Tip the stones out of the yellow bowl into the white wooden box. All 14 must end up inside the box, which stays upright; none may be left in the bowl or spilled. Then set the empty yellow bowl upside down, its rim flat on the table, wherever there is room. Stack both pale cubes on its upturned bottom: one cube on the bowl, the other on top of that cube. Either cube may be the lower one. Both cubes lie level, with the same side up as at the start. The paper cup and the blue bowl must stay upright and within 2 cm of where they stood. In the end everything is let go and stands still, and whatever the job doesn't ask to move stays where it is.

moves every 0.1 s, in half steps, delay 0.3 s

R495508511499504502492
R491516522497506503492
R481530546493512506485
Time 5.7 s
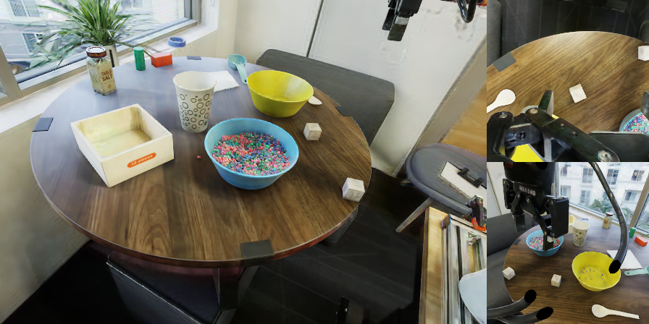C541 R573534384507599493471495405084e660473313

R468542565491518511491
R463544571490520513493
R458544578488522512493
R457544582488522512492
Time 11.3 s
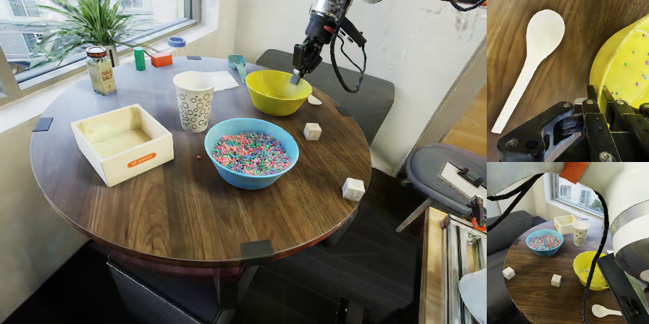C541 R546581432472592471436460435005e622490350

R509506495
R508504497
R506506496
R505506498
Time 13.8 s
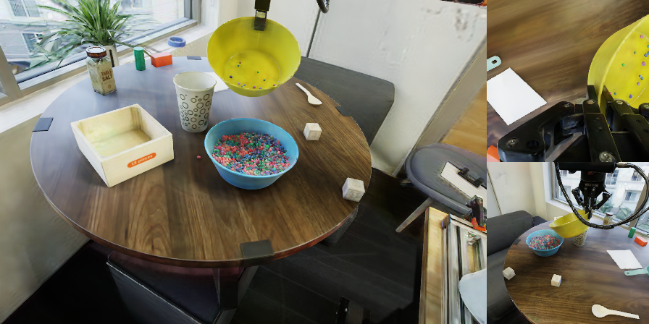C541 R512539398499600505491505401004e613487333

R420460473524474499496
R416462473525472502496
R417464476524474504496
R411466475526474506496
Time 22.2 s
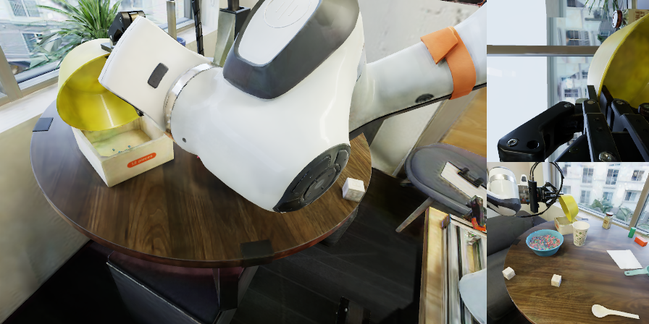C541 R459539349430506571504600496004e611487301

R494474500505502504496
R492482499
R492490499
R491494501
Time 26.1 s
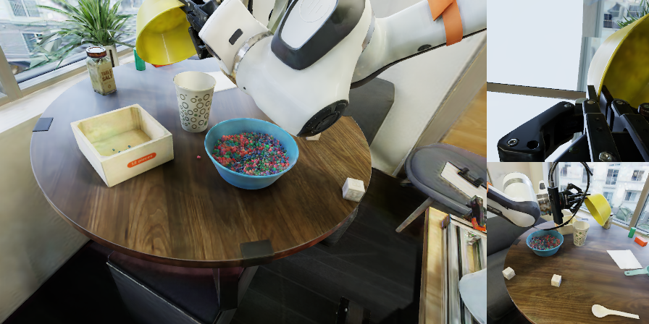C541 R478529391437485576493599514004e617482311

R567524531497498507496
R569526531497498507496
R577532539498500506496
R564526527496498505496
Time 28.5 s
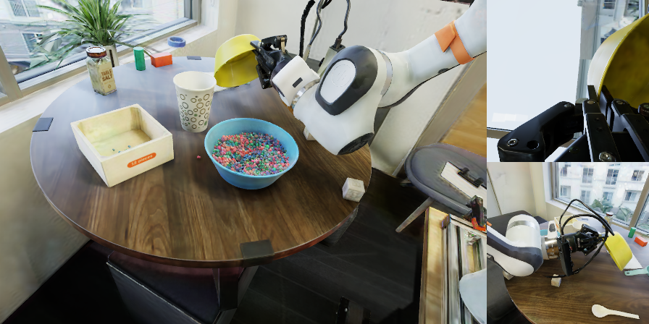C541 R513554420447485583494599514004e619481318

R507508490498492506496
R507506490498492506496
R507506490498494506496
R506506492498496504496
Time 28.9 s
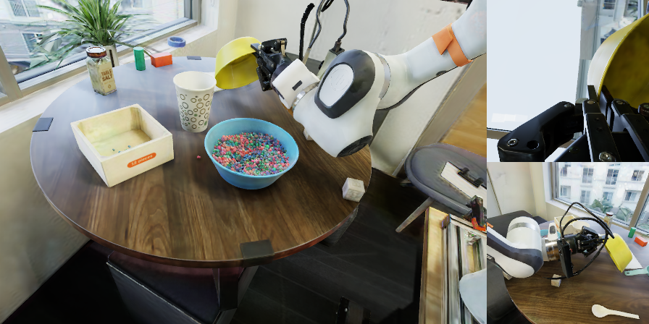C541 R514556420447485583494599514004e618482318

R505502493
R502500494
R502498496
R502496496
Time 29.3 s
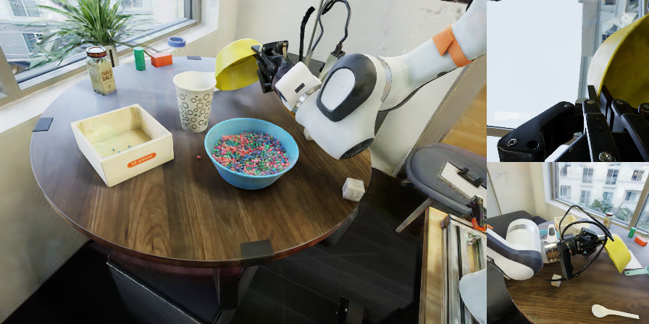C541 R514557420445484582492599514004e618482318

R503496499
R503496499
R502498501
R502498501
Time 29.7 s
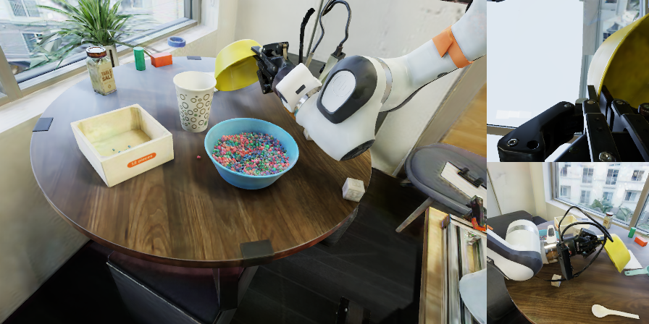C541 R514557419445484582492599514004e618482318

hold
hold
hold
hold
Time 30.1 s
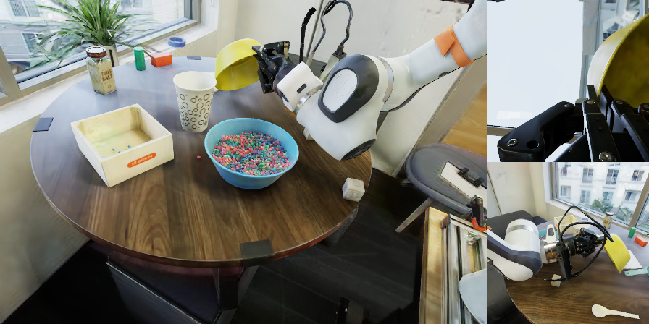C541 R515556419445484582491599513004e618482318

R498498499500502500514
R499494497500504500508
R502492494493504495520
R506492492487504490511
R512496488477506484526
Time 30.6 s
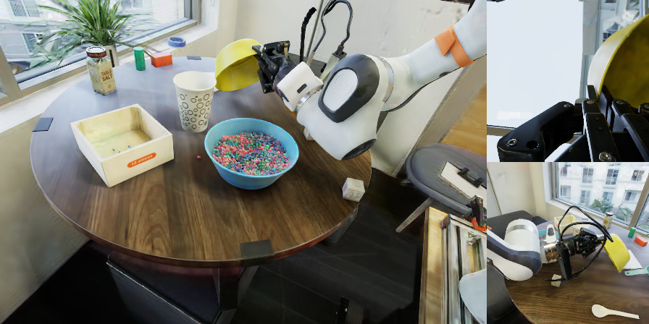C541 R515556419445484582491599513009e619481318

R515500485467506480517
R520508484464506478530
R520512483462504477523
R520524484462504477530
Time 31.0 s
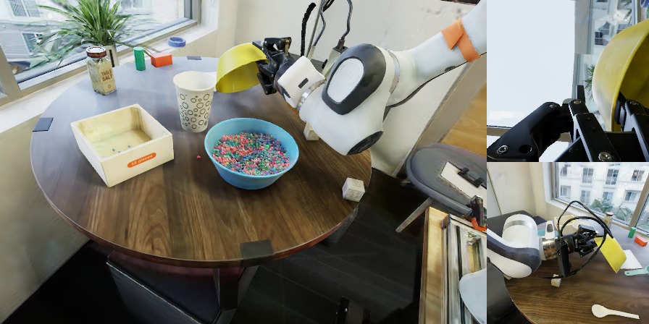C541 R514556417444491583496600508028e623480319

R517534485462504477522
R511546489464504478527
R506556492464504476519
R504570491466504477511
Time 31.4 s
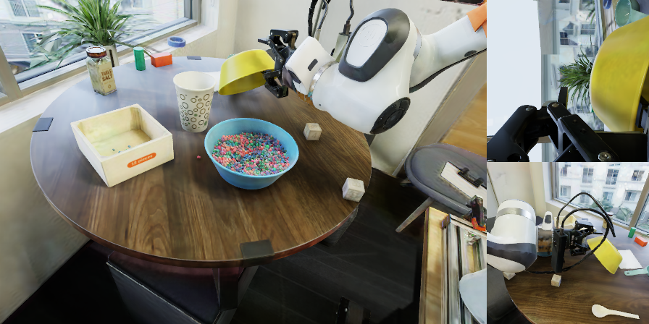C541 R517557414445512583507599490061e633476322

R503578488468504478500
R501582492471504481500
R497582497477504484500
R496574500481504488500
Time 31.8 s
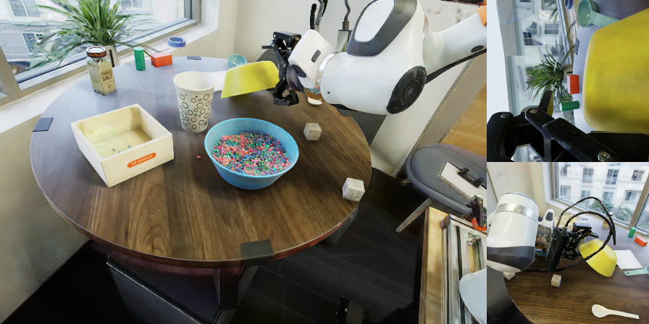C541 R520565411448532579518595474084e635476323

R493566501487504490500
R494556500492504494500
R493546497493504497500
R498538488494506500500
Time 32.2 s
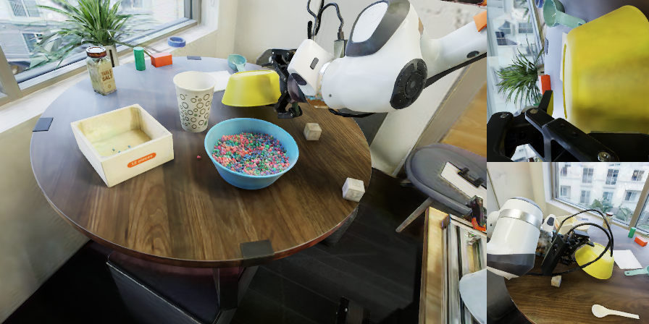C541 R522574408450544575524590464084e633476323

R505532478496506500500
R514526467496506500500
R520518463497506503500
R521510465497508503500
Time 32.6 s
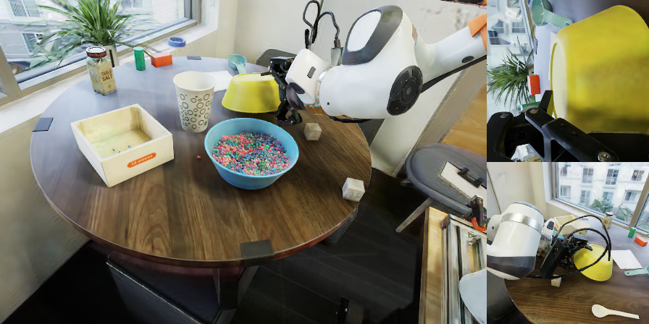C541 R523579407451546574527589463084e631477323

R522502468498508506500
R522498474498508504500
R520496478498508504500
R519498480499508502500
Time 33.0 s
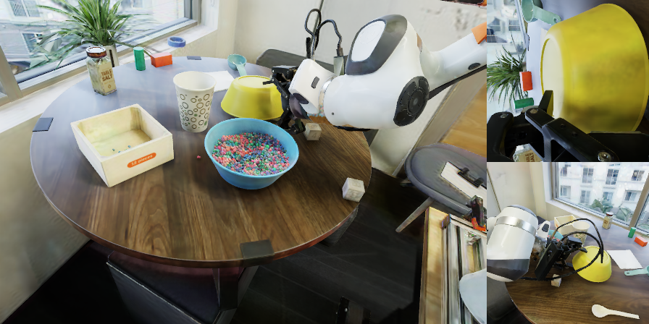C541 R525581402451547573528588462084e633476322

R517498481498508499500
R517500481498508499500
R515500485498508499500
R513502490500506500500
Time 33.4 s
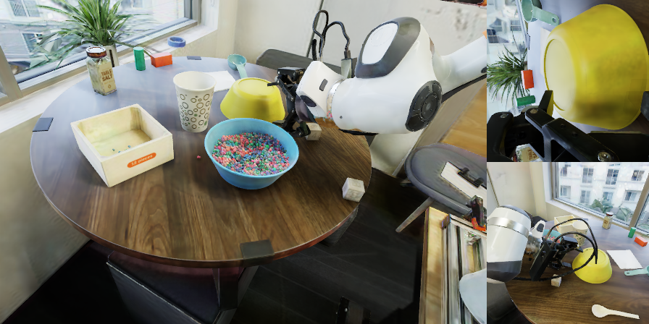C541 R527580399450547573526588462084e637475323

R510504496500506500500
R508506497501506498500
R504506500501506498500
R503506499501506498500
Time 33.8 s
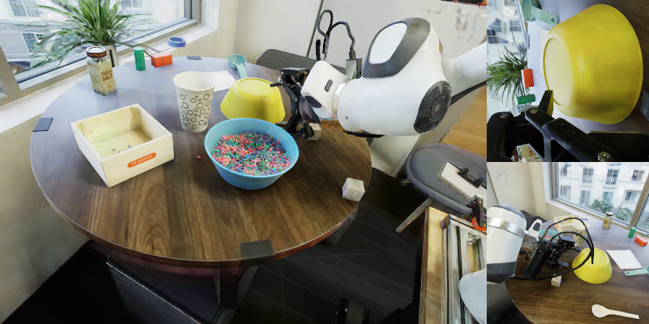C541 R528580397450547573526588461084e640475323

R502506501501506498500
R503506499499506497500
R502506501
R503506503
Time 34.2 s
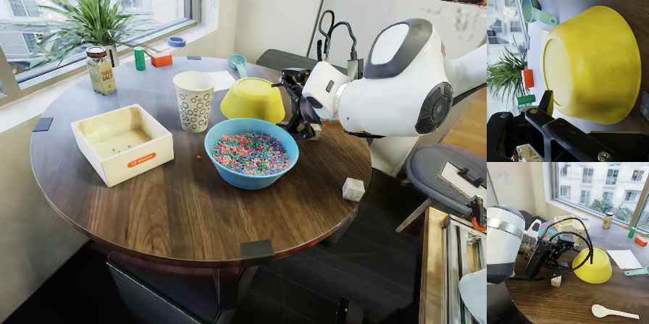C541 R529580396450547573526588461084e641475323

R502504505
R500504504
R498502504
hold
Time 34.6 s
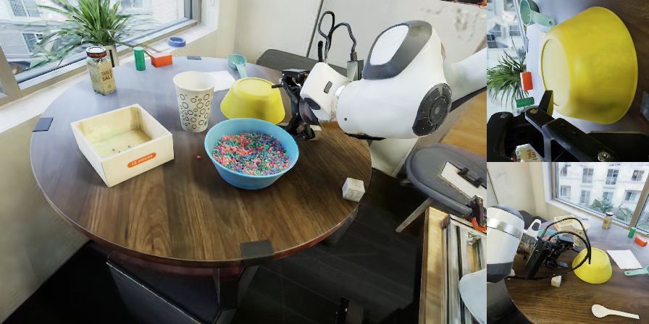C541 R529580396452547574526588460084e641475323

hold
R496502500
hold
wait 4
R497498501
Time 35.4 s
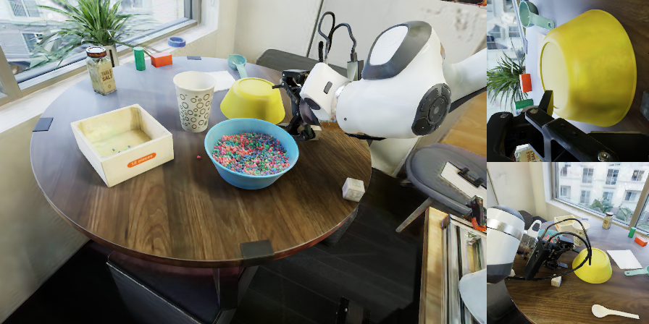C541 R529580396453548574526588460084e641475323

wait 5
R501494498
R502486496
R512472492486504496500
R521460485475508492500
R532458481463510489492
R540462482460510487492
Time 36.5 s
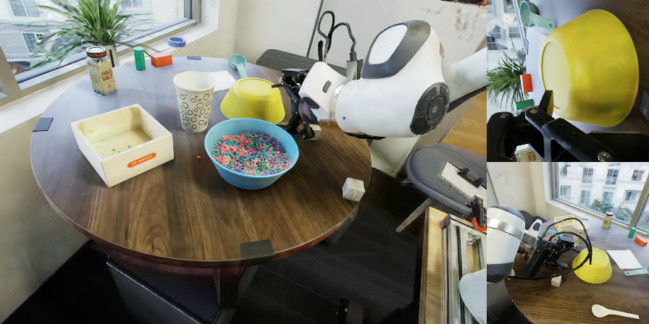C541 R529580397454548574526588460084e641475323

R548472483457510488489
R551484482456510486495
R554496479456510486492
R556504476456510486495
